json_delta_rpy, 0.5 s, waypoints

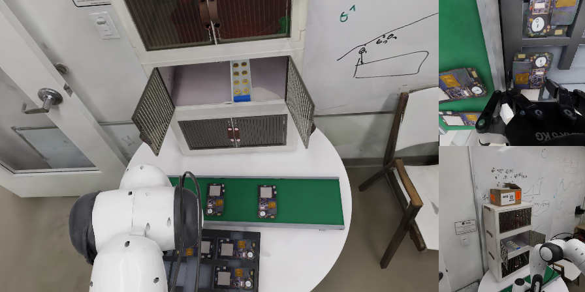R 437 270 35, -1 18 -98, -100 -3 0, 68. Camera 166 -185 1166, 50 20 -84, 14 -98 -15

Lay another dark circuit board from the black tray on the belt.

{"arm": {"position": {"x": 6.9, "y": -6.1, "z": 48.2}, "rotation": {"roll": -0.2, "pitch": 0.4, "yaw": -4.9}, "grip": 0.46}}
